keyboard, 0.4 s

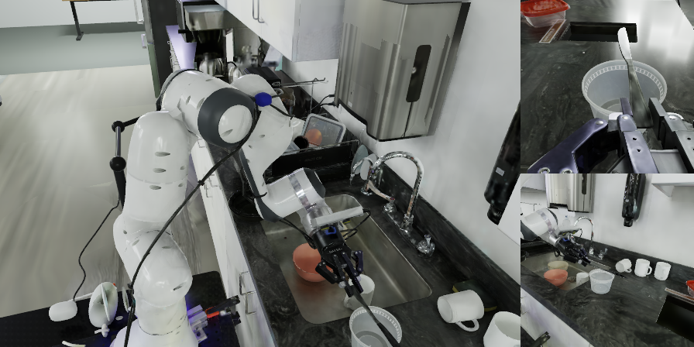R 231 729 632, 35 37 -86, -93 2 -36, 19. Camera 841, 0 53 85, 100 0 0

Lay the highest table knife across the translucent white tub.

> d2 f11 s1 k1 x19
